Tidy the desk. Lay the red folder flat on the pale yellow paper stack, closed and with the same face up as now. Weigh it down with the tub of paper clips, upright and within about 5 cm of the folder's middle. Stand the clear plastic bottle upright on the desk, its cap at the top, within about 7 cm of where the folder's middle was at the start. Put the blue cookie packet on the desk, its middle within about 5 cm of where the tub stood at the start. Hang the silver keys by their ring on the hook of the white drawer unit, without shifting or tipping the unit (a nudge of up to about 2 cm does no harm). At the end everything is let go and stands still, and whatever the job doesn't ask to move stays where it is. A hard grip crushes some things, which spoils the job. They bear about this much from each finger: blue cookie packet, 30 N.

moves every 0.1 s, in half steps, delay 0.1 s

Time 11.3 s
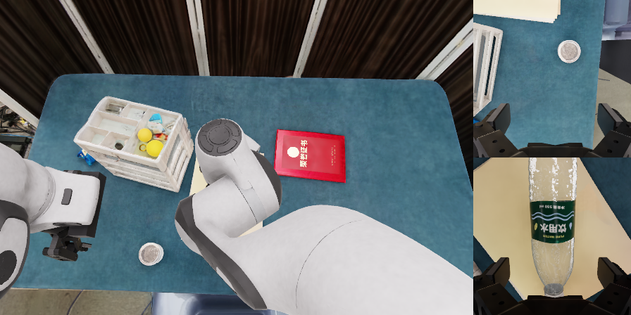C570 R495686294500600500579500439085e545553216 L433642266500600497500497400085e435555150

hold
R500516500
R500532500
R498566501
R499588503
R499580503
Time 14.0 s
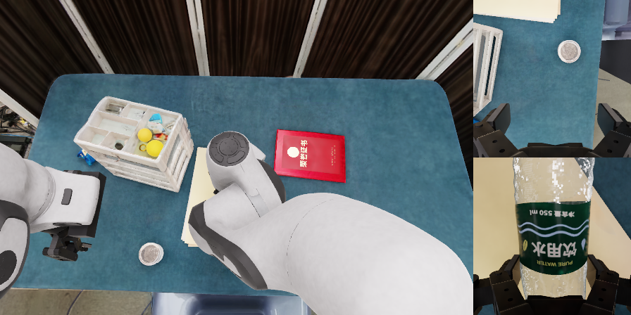C570 R503694293500600499572500431060e546555220 L433642266500600497500497400085e435555150

R625504483500548500490
R621504484502546499490
R619498485502546499490
R621500484500548500490
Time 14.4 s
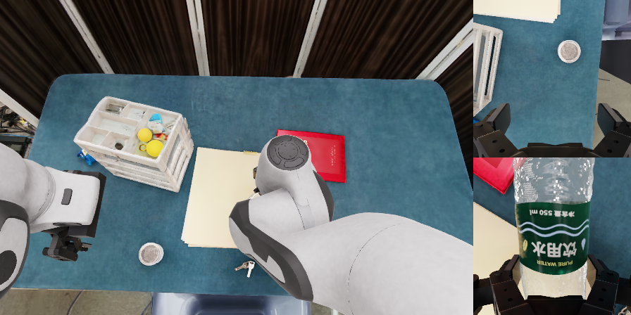C570 R530695290501600499542499409060e553551213 L433642266500600497500497400085e435555150

R623502485500548500490
R621502484502546499490
R621500484502546499490
R623500483502546499490
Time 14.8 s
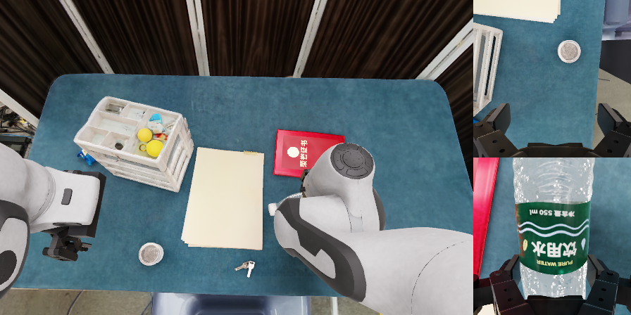C570 R556696287500600499507499400060e559550209 L433642266500600497500497400085e435555150

R613510486500546500490
R599520489500544500490
R561546493500524500490
R532562500
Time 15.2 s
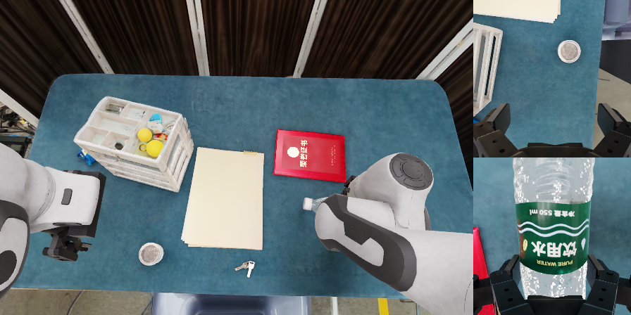C570 R577700284500600499478499402060e563551212 L433642266500600497500497400085e435555150

R505552503
R500530506
R499510504
R501510502
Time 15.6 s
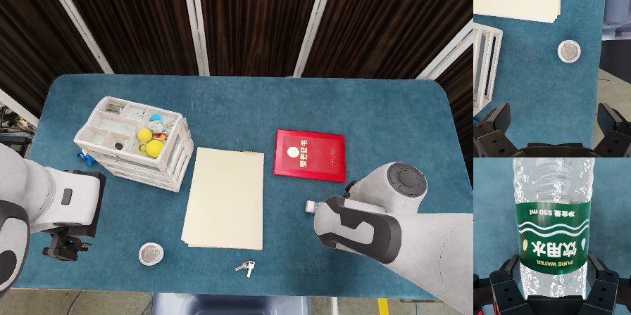C570 R577708284500600499478499402060e563554220 L433642266500600497500497400085e435555150

R501508502
R501504502
R501504502
R501504502
R501504502
R501504502
R501504502
R501504502
R501504502500500500524 L515506508500500500460
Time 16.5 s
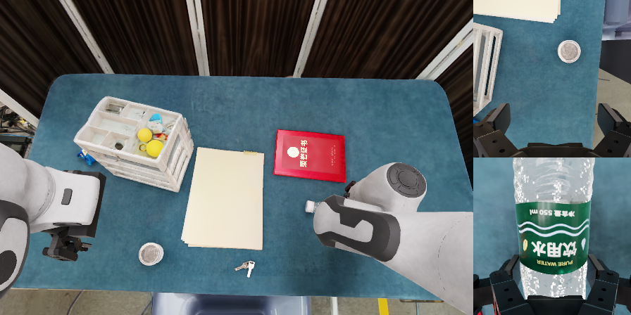C570 R578709284500600499479499402060e563554221 L433642266500600497500497400085e435554151

R501502502500500500524 L528510516502500499460
R501502502500500500524 L566524535502502499460
R501502502500500500518 L589532547504502499460
R500490500500500500509 L610542559504504499460
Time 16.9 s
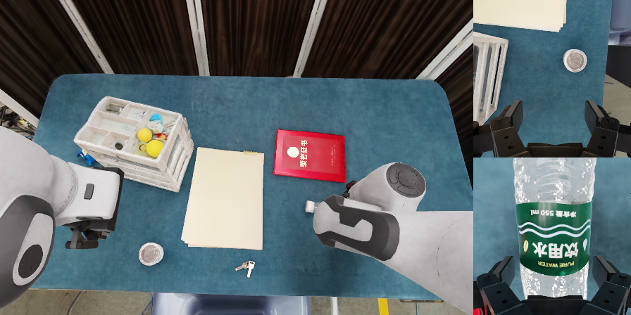C570 R578709284500600499479499402084e563554220 L445646272501600499498499400051e435552158

R500480500 L609544564503504497460
R500450500 L607548564503502497460
R499428498 L605550565503502497469
R502420508 L605552565504502499478
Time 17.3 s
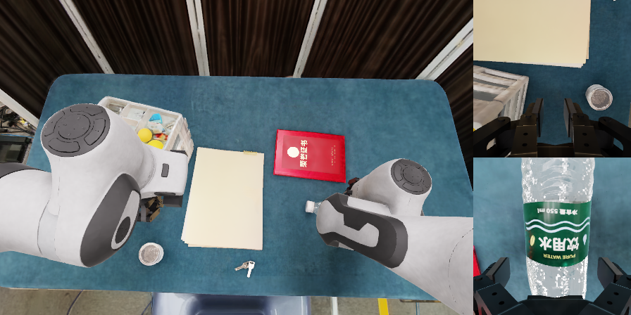C570 R578701285500600500479500402085e563552215 L467656285502600502496502400012e438548178

R506430519 L604552567504502499488
R516464549499496503460 L600556569504504499500
R523488572499492504460 L597560567504504499500
R530510593499492504460 L594564570504502499500
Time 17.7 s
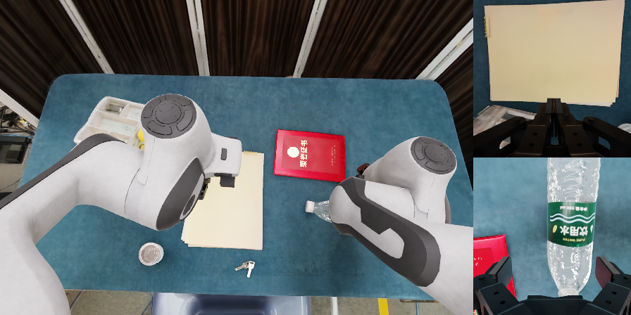C570 R581691294499600500482500402072e564550211 L488668298504600504493505400002e443549201

R532516599499492504460 L595564572504502499500
R531514601499492504460 L592566571504502499499
R531514601500492506460 L590568572504502499499
R526516594499494504460 L586570571
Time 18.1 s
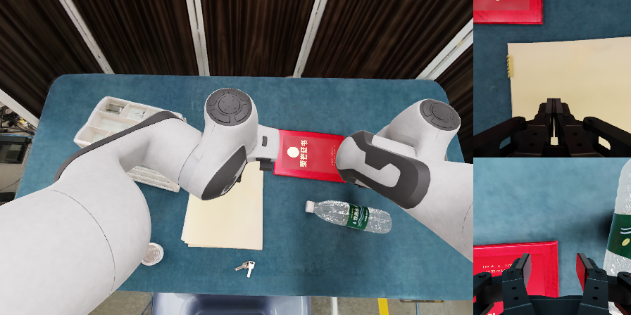C570 R587695315496600501487500401036e565557227 L508683312506600507491508401002e450559224

R524518589499496503464 L583572574504502501499
R518514570498498501473 L569562564
R515512558501500502482 L557552553504502499499
R509506535501500502490 L534530535
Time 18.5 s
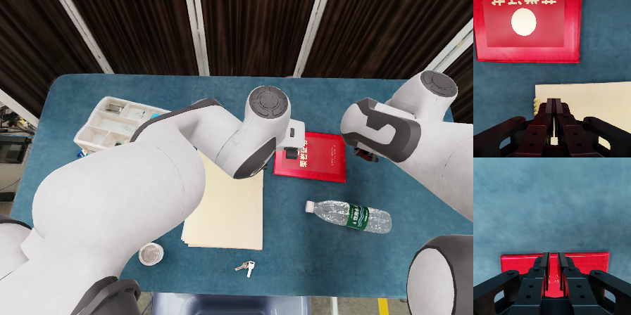C570 R592699331495600501489500401001e567565239 L524697325507599509490510401002e458572239

R507504521 L521518525
R500500506 L507506508
L503502503
hold
